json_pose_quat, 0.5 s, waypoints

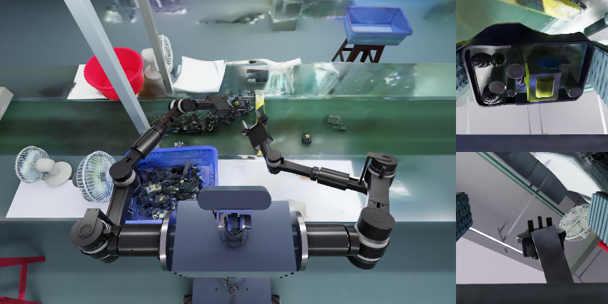R 664 -97 198, 95 25 -21, -32 75 -58, 81. L 723 -38 214, 48 -65 -59, 84 53 10, 74. Camera -140 7 1266, 49 1 -87, 0 -100 -1
{"right": {"position": [0.664, -0.097, 0.198], "rotation": [0.618, -0.335, 0.701, -0.118], "gripper": 0.081}, "left": {"position": [0.723, -0.038, 0.214], "rotation": [0.416, 0.452, 0.769, -0.177], "gripper": 0.074}}

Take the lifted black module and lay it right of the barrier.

{"right": {"position": [0.650, -0.078, 0.217], "rotation": [0.636, -0.388, 0.650, -0.149], "gripper": 0.084}, "left": {"position": [0.717, -0.046, 0.213], "rotation": [0.414, 0.458, 0.765, -0.181], "gripper": 0.067}}
